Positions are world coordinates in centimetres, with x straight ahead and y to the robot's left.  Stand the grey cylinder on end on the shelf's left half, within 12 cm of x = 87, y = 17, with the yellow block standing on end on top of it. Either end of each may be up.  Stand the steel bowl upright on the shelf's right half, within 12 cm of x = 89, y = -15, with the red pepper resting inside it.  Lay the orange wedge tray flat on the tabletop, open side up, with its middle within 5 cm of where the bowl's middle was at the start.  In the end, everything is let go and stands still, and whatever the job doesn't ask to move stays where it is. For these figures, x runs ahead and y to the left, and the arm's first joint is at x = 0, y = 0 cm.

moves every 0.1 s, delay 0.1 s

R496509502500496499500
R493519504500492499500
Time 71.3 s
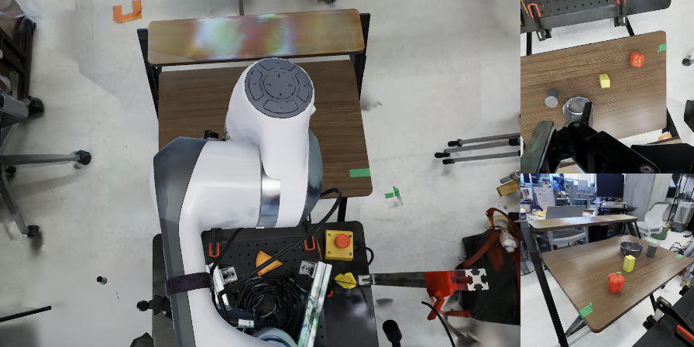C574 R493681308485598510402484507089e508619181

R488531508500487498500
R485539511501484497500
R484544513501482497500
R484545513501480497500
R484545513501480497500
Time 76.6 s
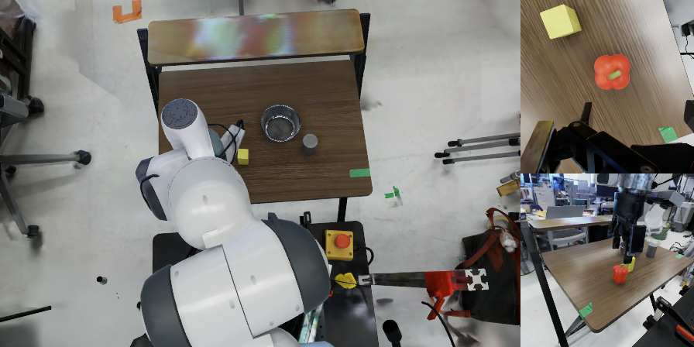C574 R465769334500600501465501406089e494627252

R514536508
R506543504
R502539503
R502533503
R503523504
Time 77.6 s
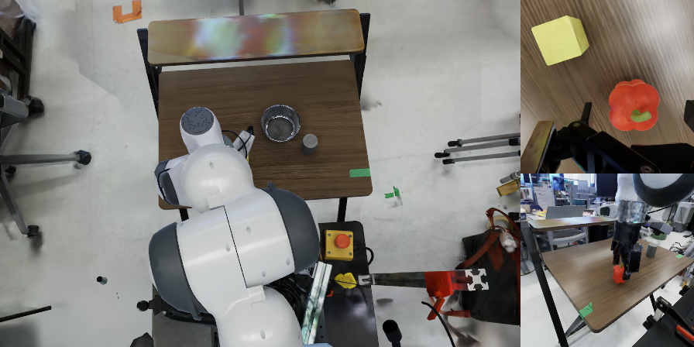C574 R468787336500600500466500406089e493635263

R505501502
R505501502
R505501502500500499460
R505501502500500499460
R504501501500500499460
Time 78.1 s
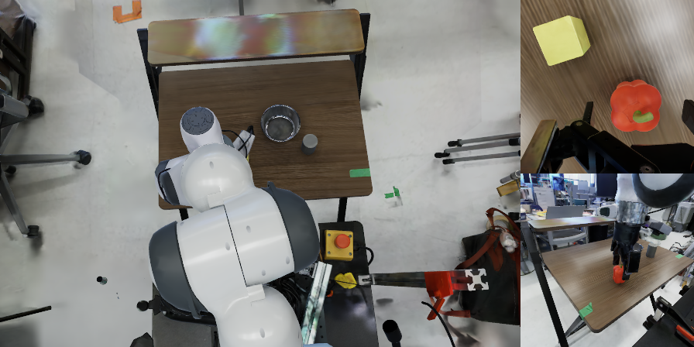C574 R468787336500600500466500406077e493635263

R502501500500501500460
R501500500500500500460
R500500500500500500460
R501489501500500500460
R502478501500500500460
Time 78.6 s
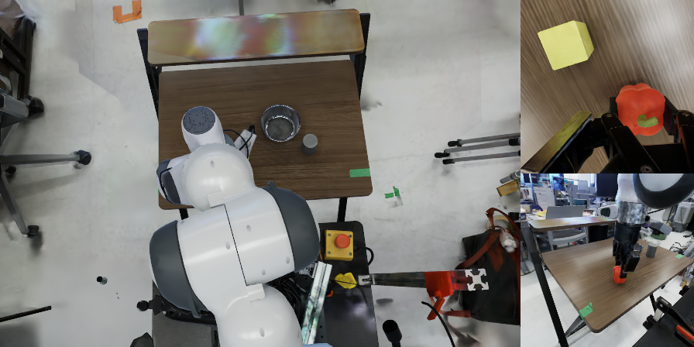C574 R469787337500600501466501406043e494635263

R506458503499500500460
R510439503499500500460
R518432507499500500460
R524433509
R531449511
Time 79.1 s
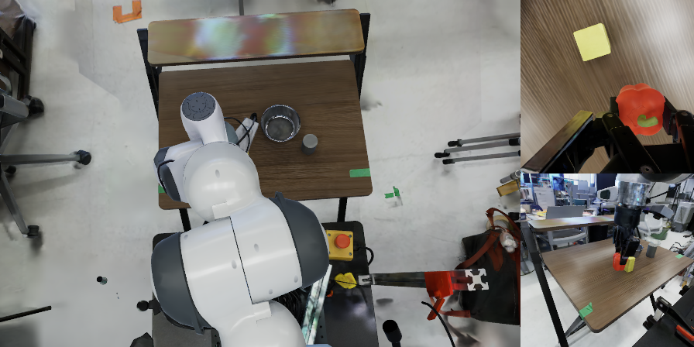C574 R473772342501600502465502406043e496630258

R534465514
R536481516497500501490
R537491519497500502490
R536496522497500502490
R535499525497500502490
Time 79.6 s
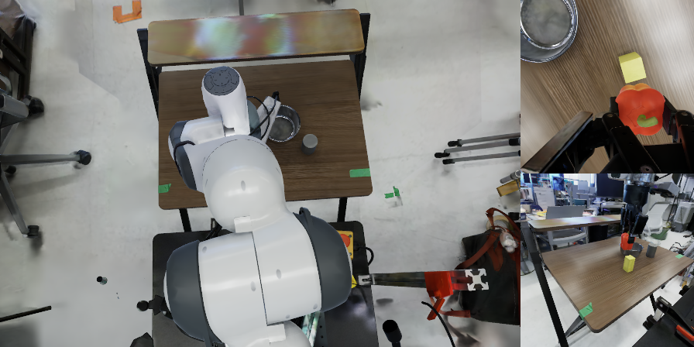C574 R488763350502600503465503406043e501628255

R534501527497500502490
R533501528497499502490
R532502529497499502490
R532503529497499503490
R530505528498500503490
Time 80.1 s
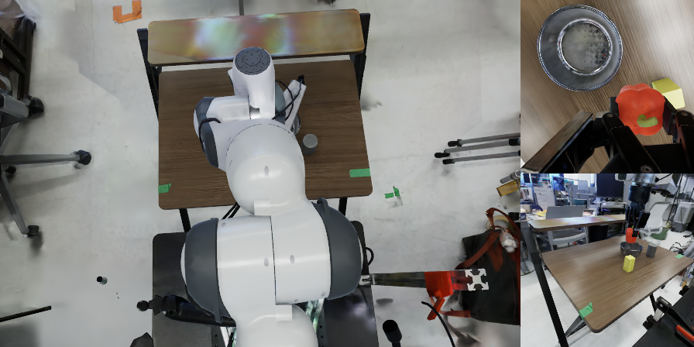C574 R503764360503600502465503406043e505632260

R526507525498500503490
R520508521498500503490
R514508517497499503490
R510507514498499503490
R507506511498500503490
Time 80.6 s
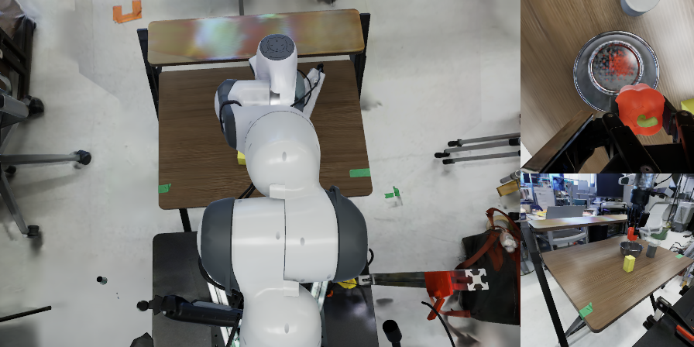C574 R513766368503600502465503406043e509636266

R505504509498500503490
R503503506498500503490
R501501504498500503490
R501501504498500503490
R501502504498500503490
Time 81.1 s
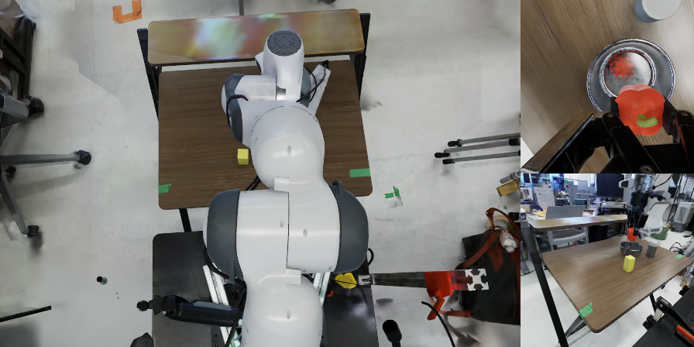C574 R516768371503600502465503406043e510639269

R502502504498499503490
R501502503498499503490
R499501501498500503490
R497499500498500503490
R495498499498500503490
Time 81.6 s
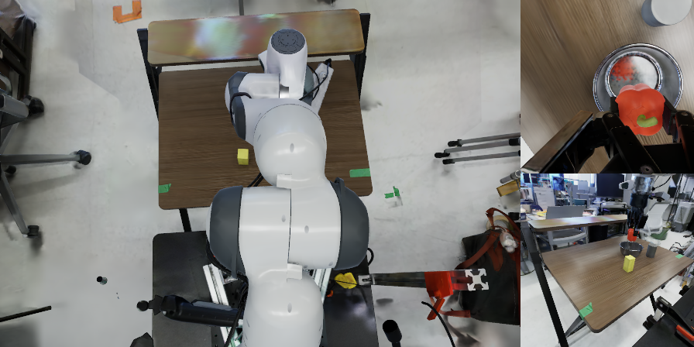C574 R518770372503600502465503406043e511641270

R495497499498500503490
R495498498498500503490
R495498499499500503490
R497499499
R498500499
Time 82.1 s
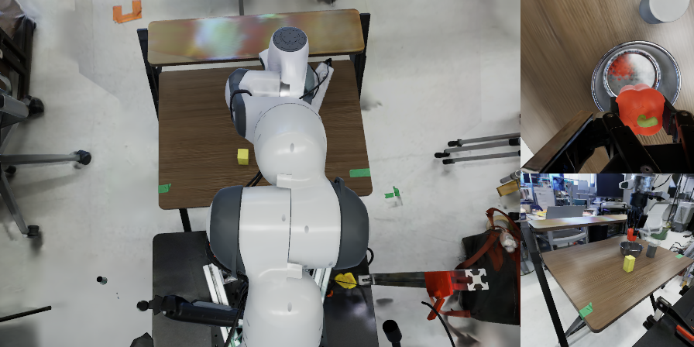C574 R517769372501600500465501406043e511641270

hold
hold
hold
R500509500
R500518501
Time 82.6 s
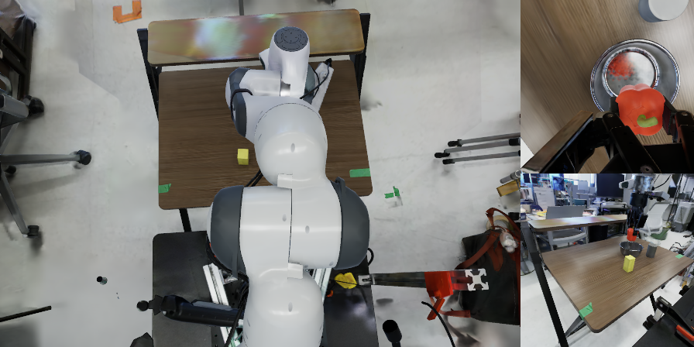C574 R517769372500600500465500406043e511642271

R501530502
R501538504
R501539506
R501536507
R500527507
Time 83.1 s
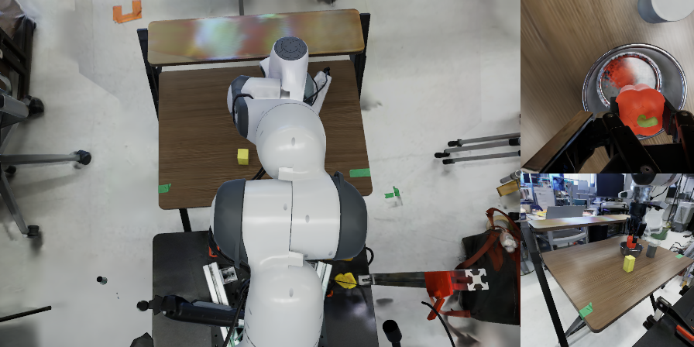C574 R517781370500600498465498406043e511646274

R500520507
R500512507
R501508507
R501505507
R501504506
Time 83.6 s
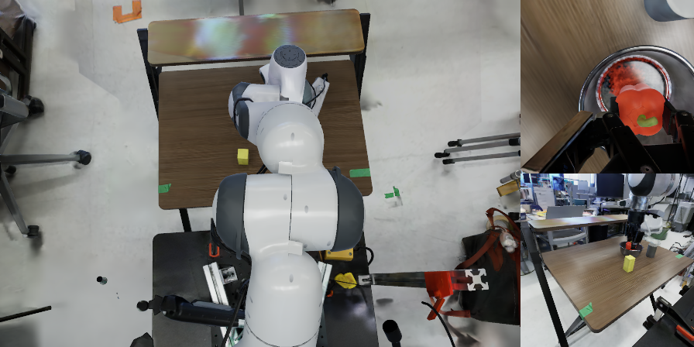C574 R517786371500600498465498406043e512649277

R501504506502500499518
R500503505502499499518
R500503505502499499518
R500502505502500499512
R501492504
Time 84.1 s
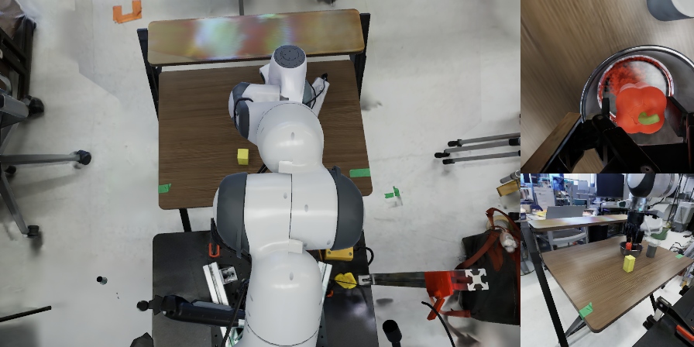C574 R517787371500600498465498406061e512650277

R501481503
R501464501502499499500
R500449496502499499500
R499451482507494498500
R499458467511489497500
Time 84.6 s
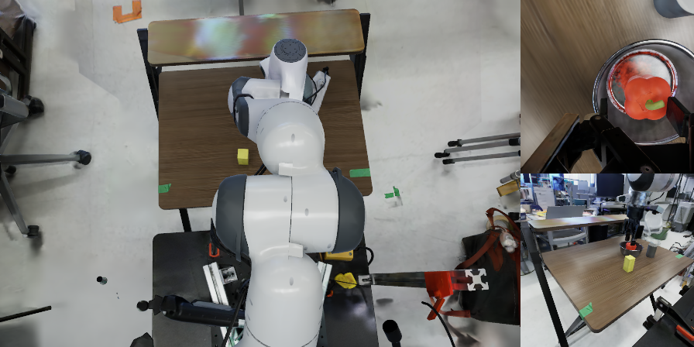C574 R517778375500600502466502406061e511646274

R498477454514486496471
R499491448514485495471
R499498450513487496474
R498500456511489496483
R499498463510491497493
